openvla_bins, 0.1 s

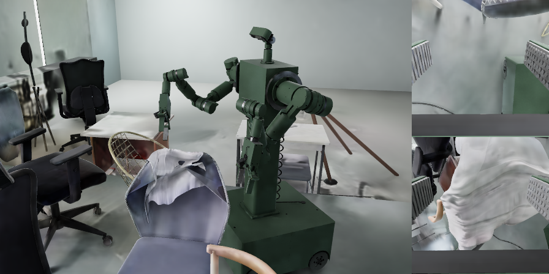R -205 -4 1770, 0 90 -44, 9 44 89, 85. L 158 218 1551, -17 95 27, -34 -31 89, 85. Camera 1475, 0 -94 -34

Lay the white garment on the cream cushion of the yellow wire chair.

129 128 125 127 129 127 255 128 128 128 128 128 128 255
